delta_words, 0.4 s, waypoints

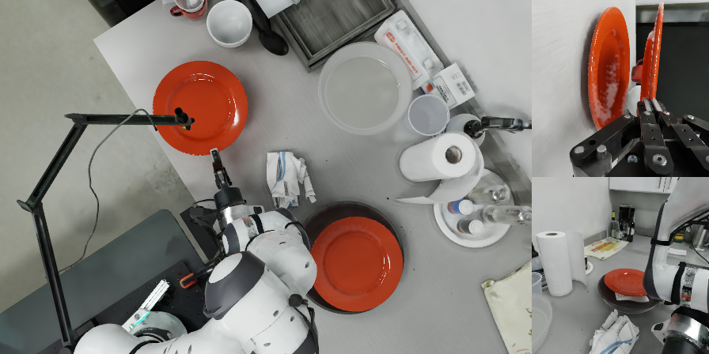R -138 1373 137, -30 26 92, -7 -97 25, 1. Camera 1473, 0 100 5, 100 0 0

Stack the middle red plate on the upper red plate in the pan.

R right 31 up 41 near 34 tipaway 0 close 1
